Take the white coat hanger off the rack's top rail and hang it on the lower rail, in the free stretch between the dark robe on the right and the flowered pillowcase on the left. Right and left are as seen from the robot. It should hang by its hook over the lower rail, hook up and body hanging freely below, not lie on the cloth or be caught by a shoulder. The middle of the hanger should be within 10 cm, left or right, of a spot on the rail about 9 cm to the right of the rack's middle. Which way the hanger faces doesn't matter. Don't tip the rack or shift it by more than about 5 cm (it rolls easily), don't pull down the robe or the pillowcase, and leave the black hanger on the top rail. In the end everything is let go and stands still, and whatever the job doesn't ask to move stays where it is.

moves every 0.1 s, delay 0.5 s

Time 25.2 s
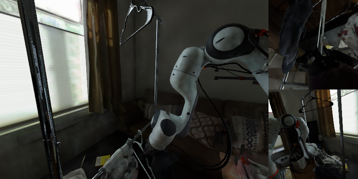C511 R517633384479587545410500457030e585480349

R526429466494499496536
R529422466493498496526
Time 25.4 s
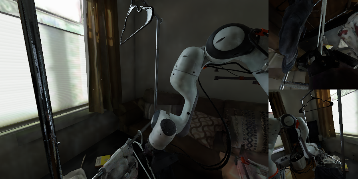C511 R516633385478586546410500457032e585479349

R529431471494498496527
R528443476495497496518
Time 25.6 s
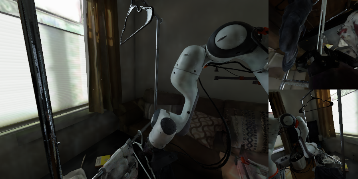C511 R516630385478586546410499457041e586477348

R524466482497497497508
R518483487498497498500
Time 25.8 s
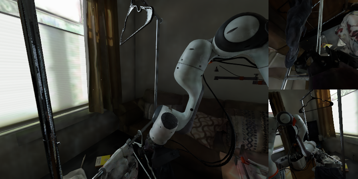C511 R517623381479587544409499458057e590473344

R512495492498498499500
R507501494497498499500
